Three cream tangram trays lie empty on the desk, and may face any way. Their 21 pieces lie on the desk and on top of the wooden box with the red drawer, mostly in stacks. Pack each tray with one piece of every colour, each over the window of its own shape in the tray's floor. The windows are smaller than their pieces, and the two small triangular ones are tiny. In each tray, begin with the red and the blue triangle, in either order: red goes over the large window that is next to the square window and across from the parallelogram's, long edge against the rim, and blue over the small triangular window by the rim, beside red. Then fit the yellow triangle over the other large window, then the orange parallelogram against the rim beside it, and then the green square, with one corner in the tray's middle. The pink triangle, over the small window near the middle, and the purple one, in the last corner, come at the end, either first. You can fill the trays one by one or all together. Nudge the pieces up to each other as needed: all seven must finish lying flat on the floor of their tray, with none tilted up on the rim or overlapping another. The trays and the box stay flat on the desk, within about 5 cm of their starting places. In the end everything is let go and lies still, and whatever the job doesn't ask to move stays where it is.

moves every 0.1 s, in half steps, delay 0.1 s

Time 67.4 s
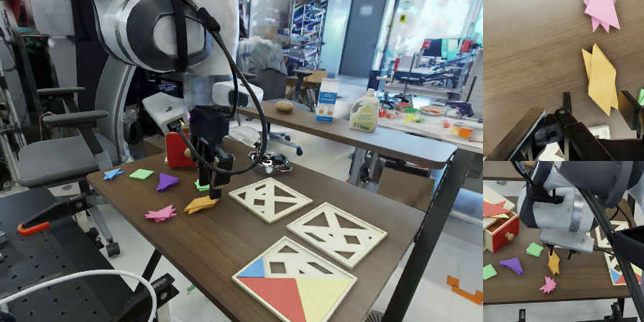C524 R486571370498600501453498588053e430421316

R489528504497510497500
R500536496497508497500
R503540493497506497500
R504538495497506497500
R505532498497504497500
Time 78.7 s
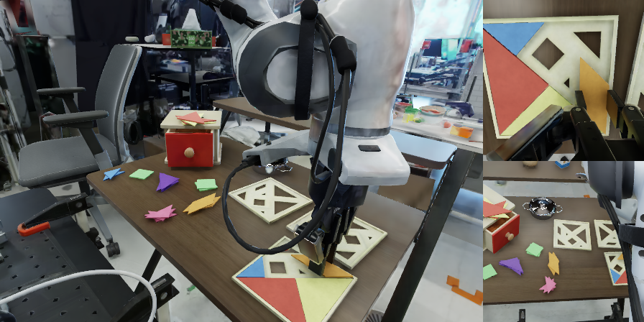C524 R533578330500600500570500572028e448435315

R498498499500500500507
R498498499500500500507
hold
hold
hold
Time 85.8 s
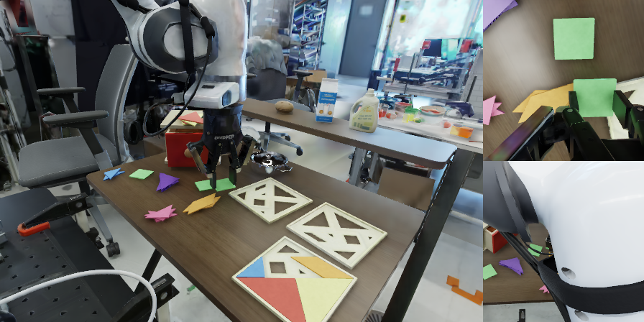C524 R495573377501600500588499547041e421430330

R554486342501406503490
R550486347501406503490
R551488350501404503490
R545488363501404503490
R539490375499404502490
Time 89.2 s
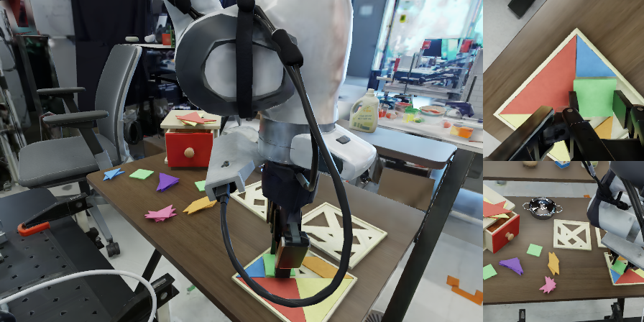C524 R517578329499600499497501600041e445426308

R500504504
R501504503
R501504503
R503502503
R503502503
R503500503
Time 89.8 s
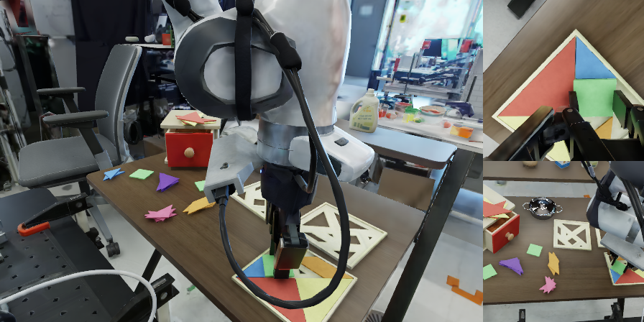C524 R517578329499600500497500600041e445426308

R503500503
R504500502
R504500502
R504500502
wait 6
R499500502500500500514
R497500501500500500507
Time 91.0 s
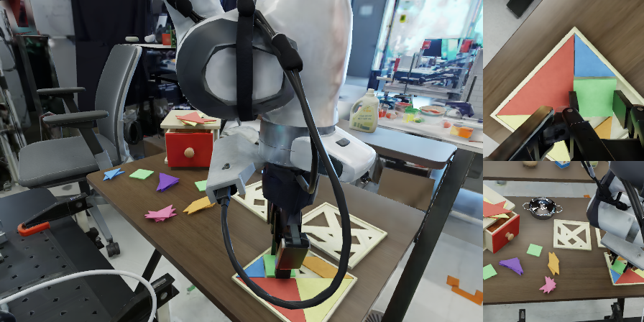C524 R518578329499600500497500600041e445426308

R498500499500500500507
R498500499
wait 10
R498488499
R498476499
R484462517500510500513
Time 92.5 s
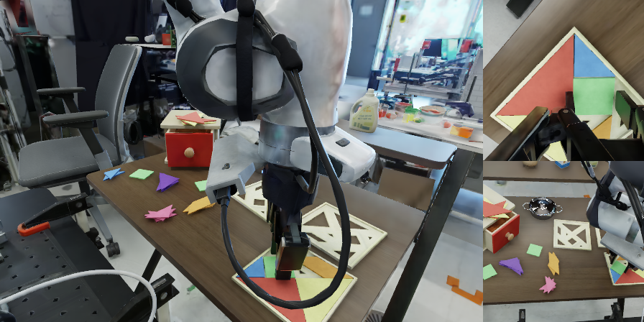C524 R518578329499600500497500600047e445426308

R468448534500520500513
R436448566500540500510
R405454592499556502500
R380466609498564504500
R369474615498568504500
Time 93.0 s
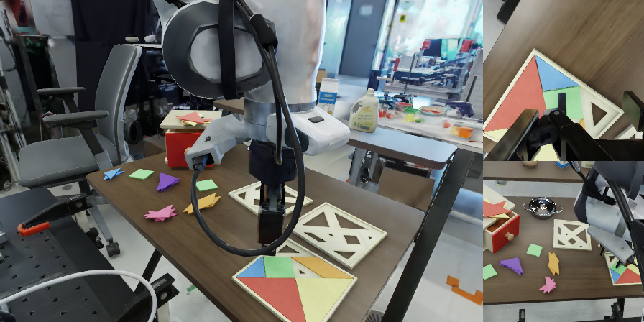C524 R512574340501600501515499599061e439423312

R367480614498572504500
R371482609497574503500
R376482607497574503500
R381482607497574503500
R383486606498574504500
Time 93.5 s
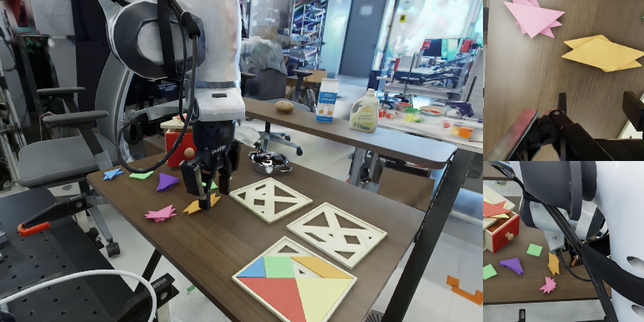C524 R488573365501600501555499584061e423422322

R390488607497574503500
R405494598497574503500
R420498592495574502500
R442508573496566500500
R459514558496558500500
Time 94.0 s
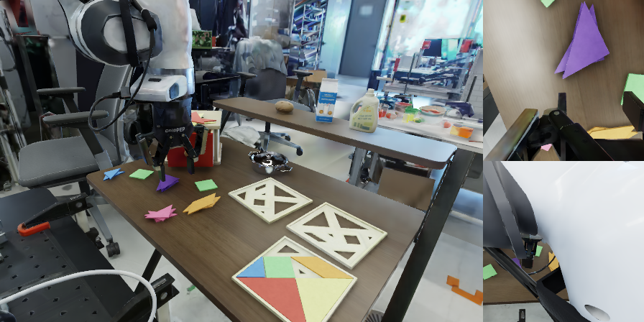C524 R467571385500600502585499552061e410423328

R480518535496542500500
R494518519495532502500
R503510508495520502500
R505502504495514502500
R505496504497510501500
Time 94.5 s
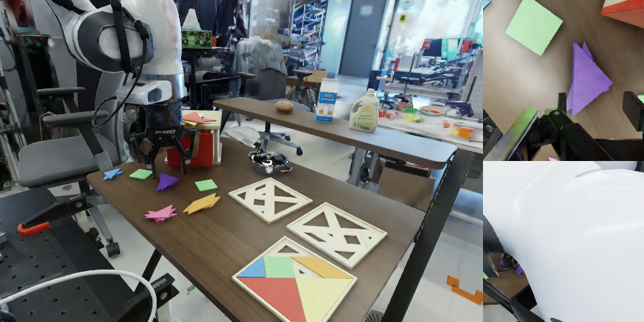C524 R463575390500600501594499533061e405427332

R500494504497508501500
R498494505497506501500
R498494505497506501500
R498496504
hold
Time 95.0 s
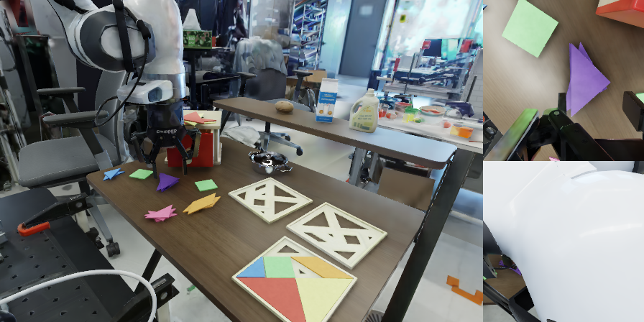C524 R463574391500600501595500531061e405427333

hold
hold
hold
hold
hold
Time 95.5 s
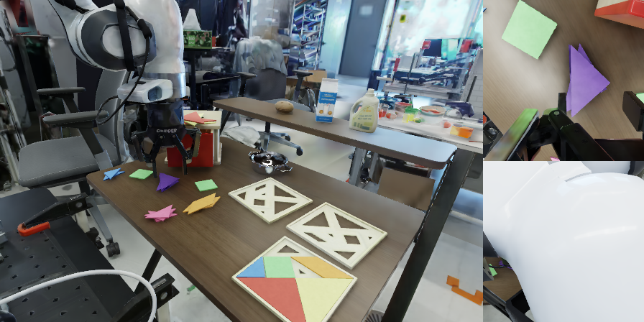C524 R463574391500600500596500529061e404427333

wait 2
R498504504
R498510505
R496514505500498500500
R494518508
R492520509
R493516510
R494514508
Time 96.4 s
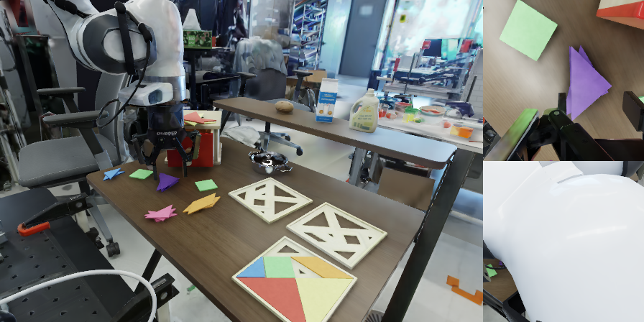C524 R463576391500600499595500530061e404429334

R497512507
R497510507
R497508507
R497506507
R498504505
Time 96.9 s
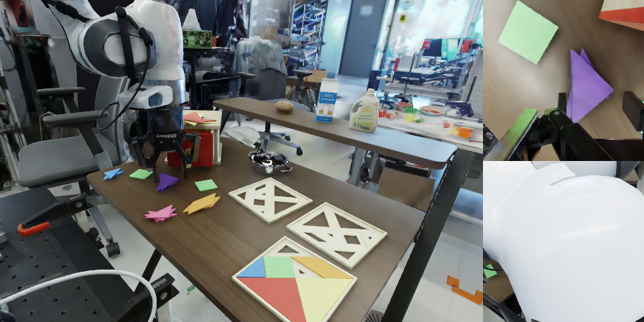C524 R463577392500600499595500530061e404430335

R498504505
R498504504
R501502503
R504502502
R505500502
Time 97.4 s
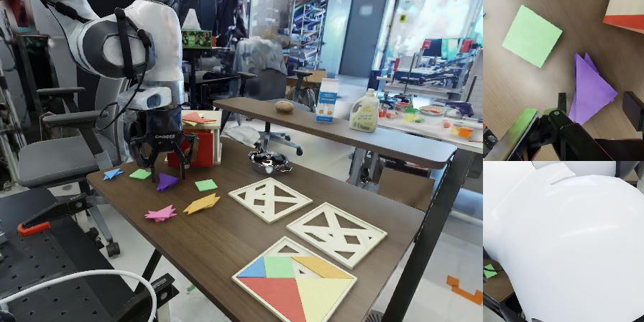C524 R462578392500600499595501530061e404430335

R504500502
hold
hold
hold
hold
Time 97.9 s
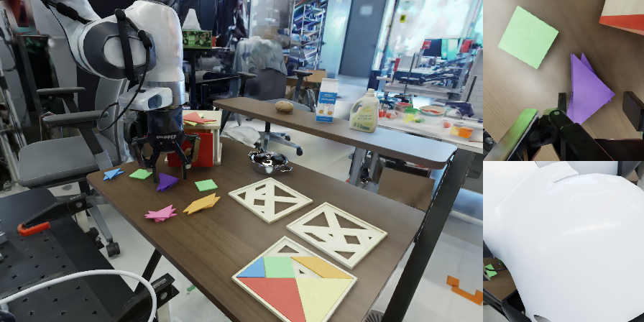C524 R462578392500600500595500530061e405430335

hold
hold
R501500498500498500460
R501500498500498500460
R501500498500500500460
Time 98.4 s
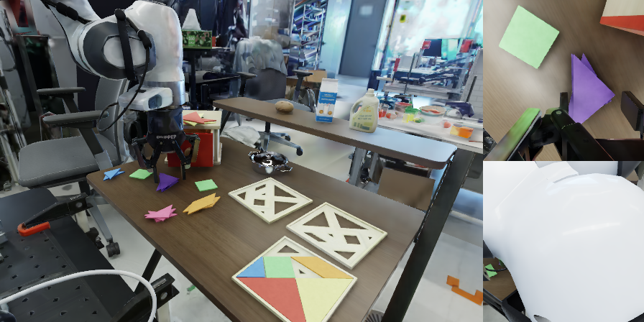C524 R462578393500600500595500531053e405430335

R501500498500500500460
R499500497500500500460
R499500497500500500460
R499500497500500500460
hold
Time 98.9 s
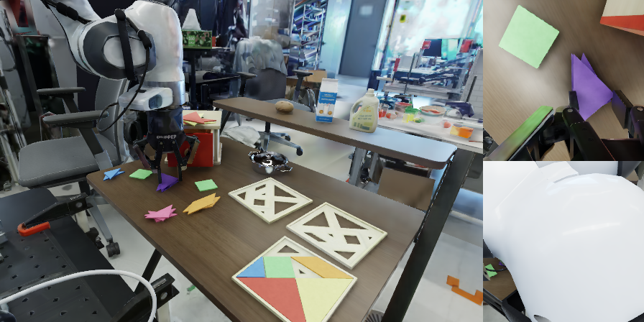C524 R462578393500600500595500531041e405430335

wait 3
R499488497
R499478497
R504464476500492500490
R511448455500482500490
R519448412499466502490
R525452378497454501490
R527462348499446502490
R529470334499442502490
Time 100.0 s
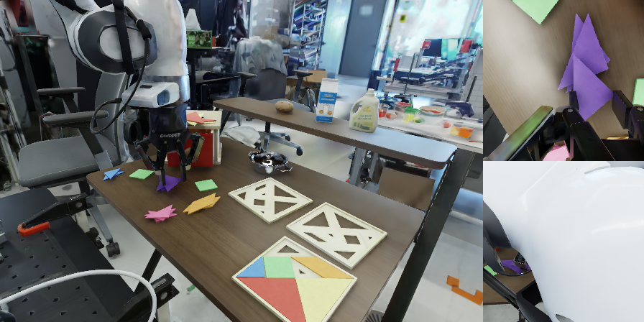C524 R467574382501600500589499546041e407425330

R528474331499440502490
R529476336501438503490
R551476359501438503490
R575478378501438503490
R607478416501438503490
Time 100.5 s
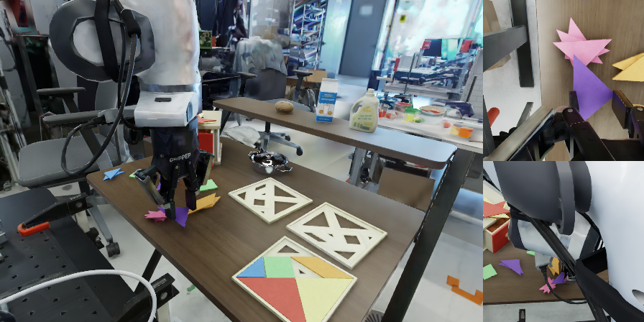C524 R478573352501600499566500576041e418417319

R628482447501438503490
R645486474501438503490
R653492491500438504490
R644502496498438505490
R635514496495438507490
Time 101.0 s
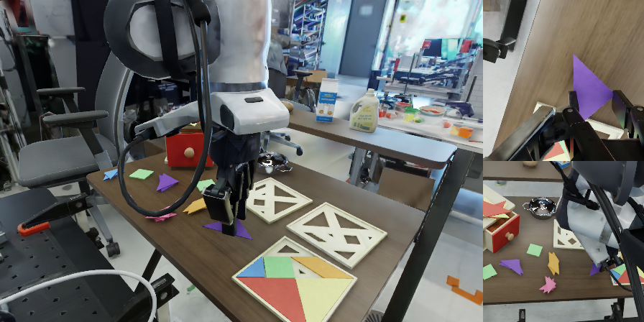C524 R503569341502600502532497595041e431418311

R610524498493444506490
R591530501493452506490
R560532502493464506490
R537532505495474507490
R517530505495484507490
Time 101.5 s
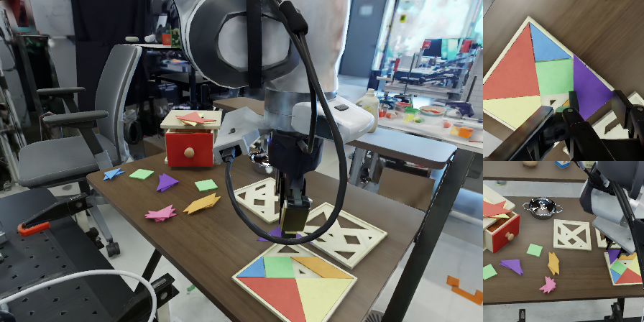C524 R521571339502600502503498600041e442425310

R508528506496490505490
R505522504496494505490
R504518502496496505490
R506512501497496503490
R506508501
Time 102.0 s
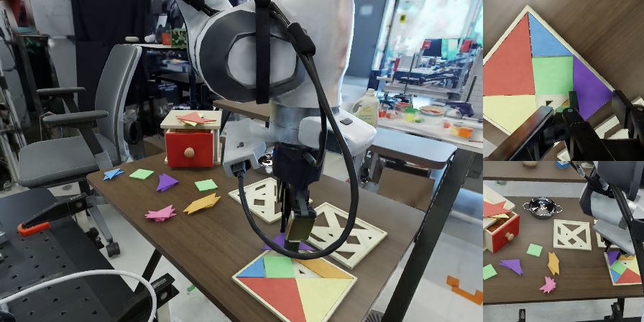C524 R522575340501600501498499600041e444428311

R506506501
R506504501
R506504501
R506504501
R503504499
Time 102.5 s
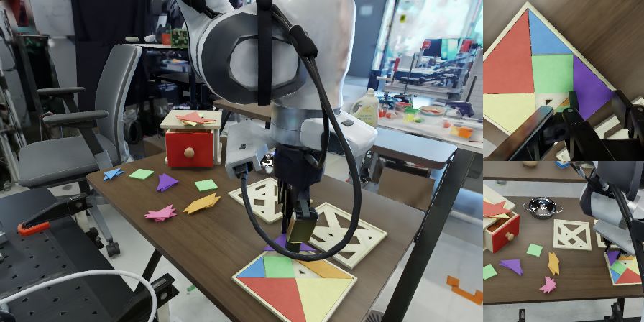C524 R523576340501600501497499600041e445429311

hold
hold
hold
hold
hold
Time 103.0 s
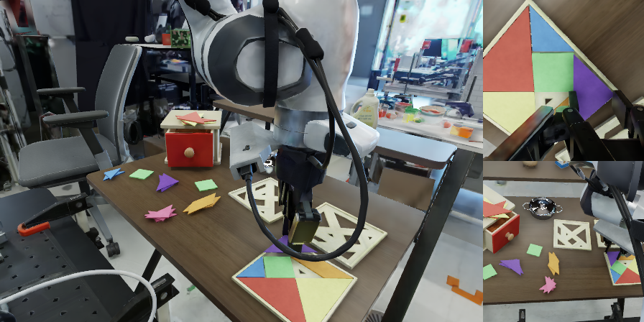C524 R523577340500600500496500600041e446429312

hold
R498504499499504502490
R499508497
R501510498
R503512499
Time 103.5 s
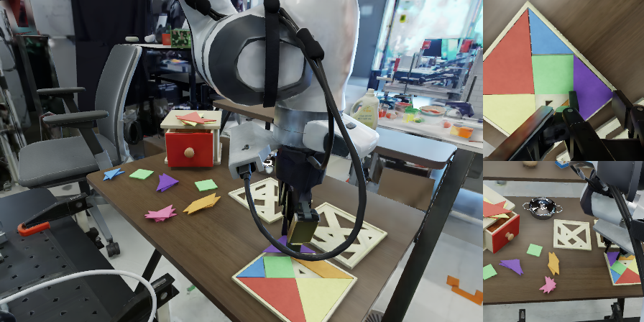C524 R523577340499600500497500600041e446430312

R502510501
R502508501
R501504503
R501502503
hold
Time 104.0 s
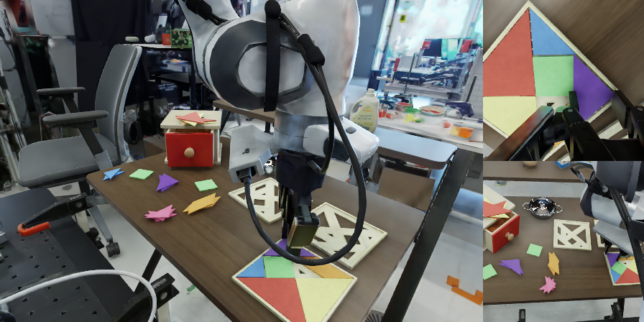C524 R523578339499600500498500600041e446430312

hold
hold
hold
R501502503
R501502503501502498490
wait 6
R502500501501500498514
R502500501501500498507
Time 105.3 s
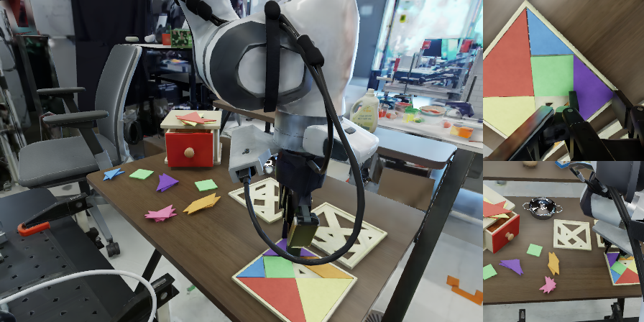C524 R523578340499600500498500600041e446431312

R500500500500500500507
hold
hold
hold
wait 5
R498500499500500500484
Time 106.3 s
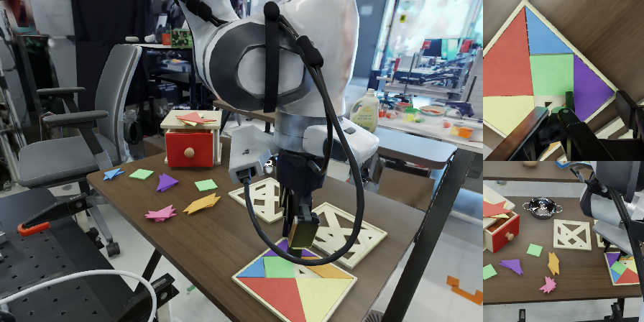C524 R523578340500600500499500600047e446431312

R498500499500500500484
R498500499500500500487
hold
hold
hold
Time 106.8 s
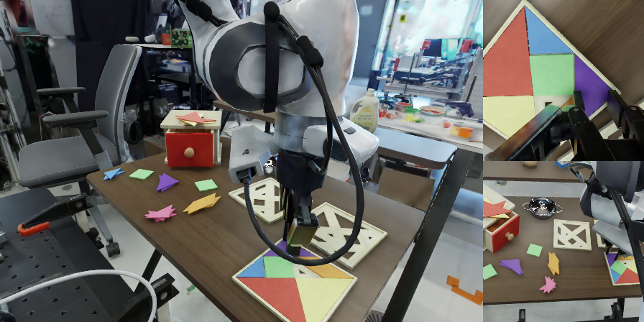C524 R523578340499600500499500600031e446430312

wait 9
R501488498
R501476498
R480462506500490500522
R459448513500482500522
R417448525500466500519
R383452532498452499510
R357460538498444499500
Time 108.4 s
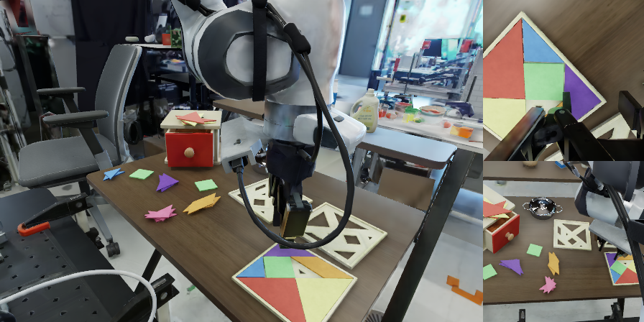C524 R518575343499600500489500599053e442427312

R342468542500440500500
R335474541501440498500
R339474538501438498500
R349476534501438498500
R361476533501438498500
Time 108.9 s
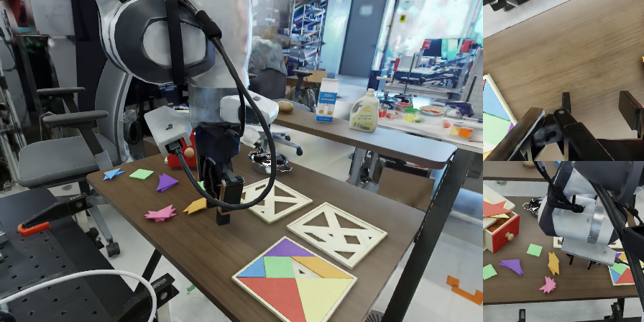C524 R490573353499600499454500589054e431419313

R383480527503446497500
R403484523503452497500
R433492514503464497500
R456498507501474498500
R479506502501484498500
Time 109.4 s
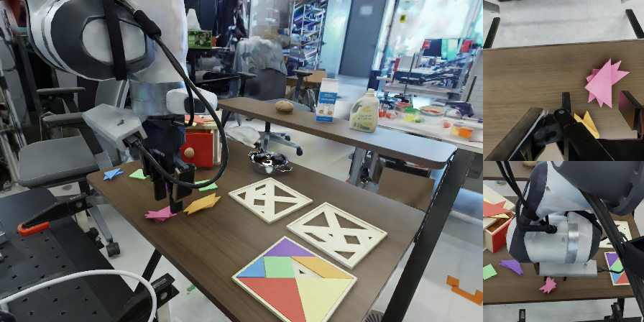C524 R469573359499600499430500572054e425415313

R493514501502490496500
R502516501502494496500
R504520502
R505520504
R505516504
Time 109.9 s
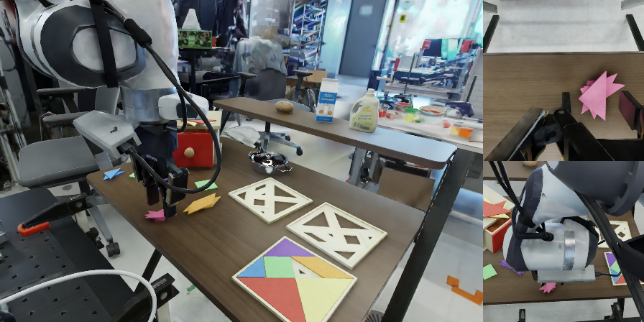C524 R466576358499600499428500569054e425416314

R506510507
R507506510
R509502510
R509500510
R509500510
R509500510
R508500508
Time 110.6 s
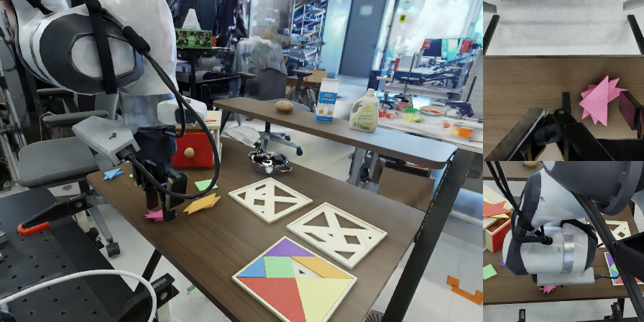C524 R466577358500600499427500569054e425417315

R508500506
R507502503
R505502502
hold
hold
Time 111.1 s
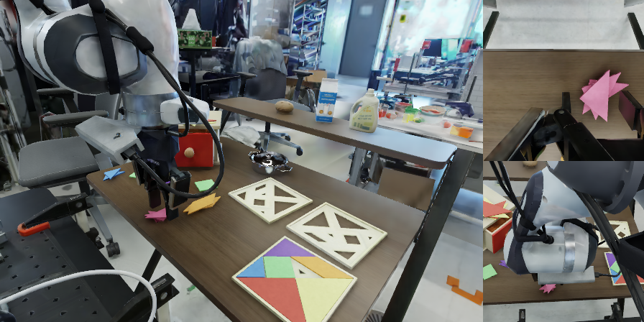C524 R467577359500600500427500568054e426417315

hold
hold
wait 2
R498500499500500500460
R498500499500500500460
R498500499500500500460
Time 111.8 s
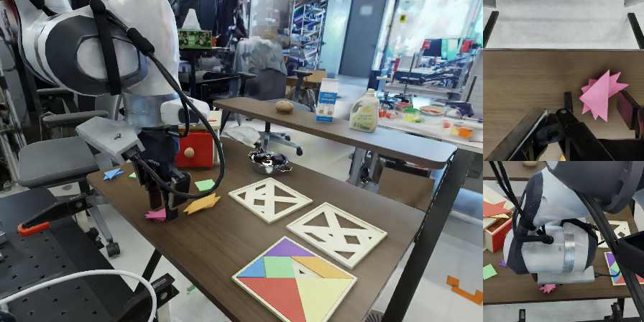C524 R467578359500600500426500568046e426418315

R498500499500500500460
R498500499500500500469
R498500499500500500472
R498500499500500500472
R498500499500500500472
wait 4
R501490498
R501478498
R518464488500514500490
R538452478500528500490
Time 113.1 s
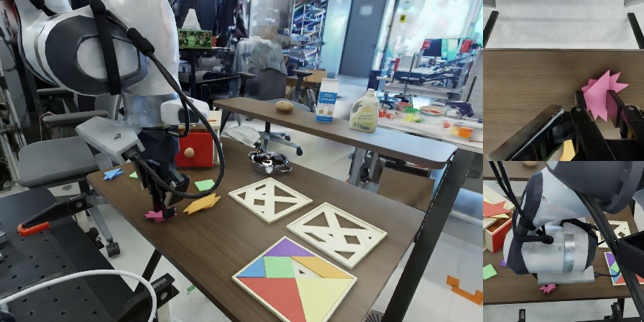C524 R467578359500600500427500568028e426417315

R572450455499556502490
R595456439498578504490
R615466428500592504490
R626476427500598504490
R631484426499600506490
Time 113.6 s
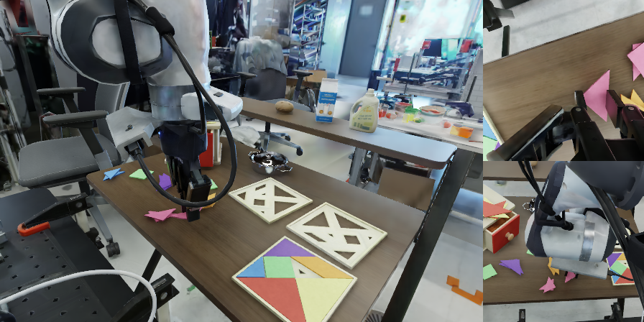C524 R483572350502600500457501590028e428416311

R632492429499602506490
R635498432499602506490
R636504435500602504490
R626508442500600504490
R616512450502600505490
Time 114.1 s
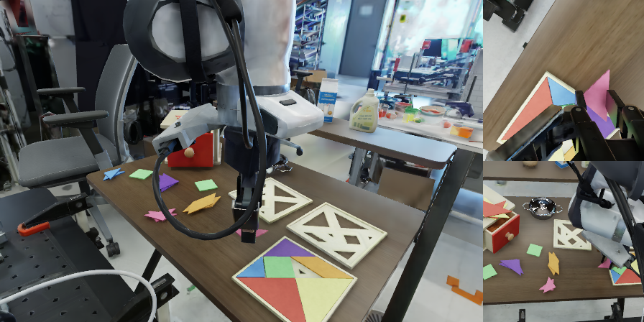C524 R508570334502600500518500598028e435419309

R595516463502590505490
R579518474502578505490
R556522487499558506490
R536522498499542506490
R519522506500526504490
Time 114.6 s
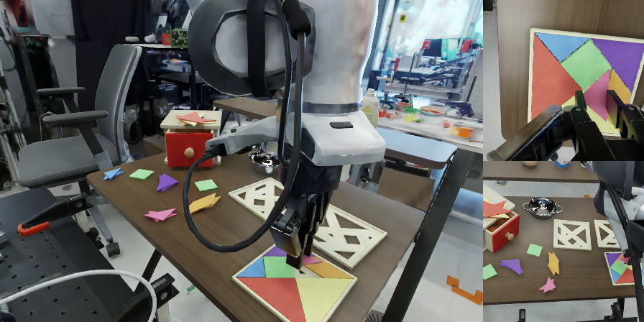C524 R524572326502600500562499579028e441425311

R509522508502516505490
R505516509502512505490
R505512509503508503490
R504506511503508503490
R504502511503506503490
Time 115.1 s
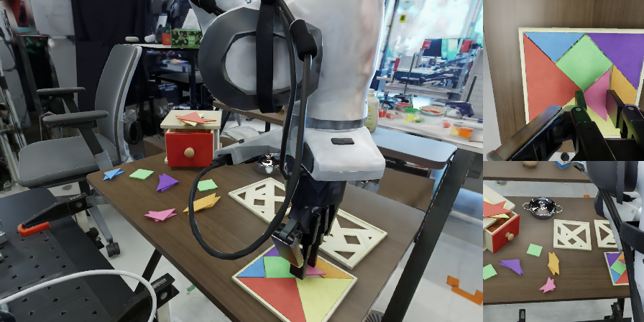C524 R525576325501600498567500574028e443429314

R504500511503506503490
R503500512503506503490
R504500511503506503490
R504500511503506503490
R502500510503506503490
R501500507
